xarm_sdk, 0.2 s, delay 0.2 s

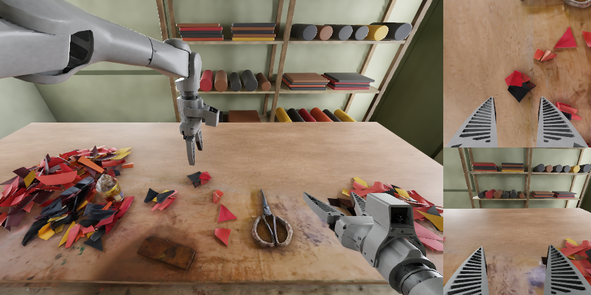R 216 -276 162, 93 -4 -36, -3 -100 3, 119. L 455 128 126, 0 0 -100, -98 22 0, 88. Base. Camera -113 25 568, 81 0 -58, 0 -100 0
right.set_servo_cartesian([216.0, -275.8, 161.8, 175.1, -68.6, 2.8])
right.set_gripper_position(844)
left.set_servo_cartesian([454.8, 128.4, 126.1, 179.8, 0.0, -102.4])
left.set_gripper_position(625)
base.move(0.0, 0.0, 0.0)

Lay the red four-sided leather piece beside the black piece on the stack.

finish()
